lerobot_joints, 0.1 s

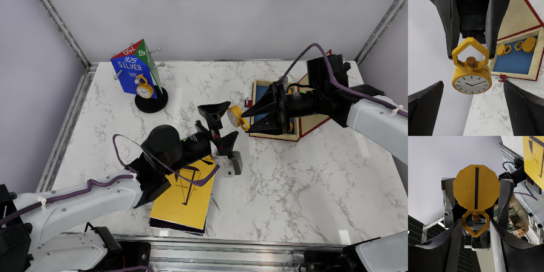R joints 16 94 70 -24 -68 70, 287 -42 256, -3 96 -27, -44 -26 -86, 36. L joints -45 79 34 44 15 59, 300 -7 236, 51 -86 -2, -46 -26 -85, 80. Camera -3 24 704, 48 7 -87, 5 -100 -5
{"right_j1.pos": 15.8, "right_j2.pos": 94.3, "right_j3.pos": 69.6, "right_j4.pos": -23.9, "right_j5.pos": -68.3, "right_j6.pos": 69.8, "right_grip.pos": 41, "left_j1.pos": -44.8, "left_j2.pos": 79.0, "left_j3.pos": 34.3, "left_j4.pos": 43.6, "left_j5.pos": 14.7, "left_j6.pos": 59.3, "left_grip.pos": 91}

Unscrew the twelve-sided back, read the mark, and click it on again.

{"right_j1.pos": 15.8, "right_j2.pos": 94.3, "right_j3.pos": 69.6, "right_j4.pos": -23.9, "right_j5.pos": -68.3, "right_j6.pos": 69.8, "right_grip.pos": 26, "left_j1.pos": -44.6, "left_j2.pos": 79.1, "left_j3.pos": 34.3, "left_j4.pos": 44.2, "left_j5.pos": 15.1, "left_j6.pos": 59.3, "left_grip.pos": 92}
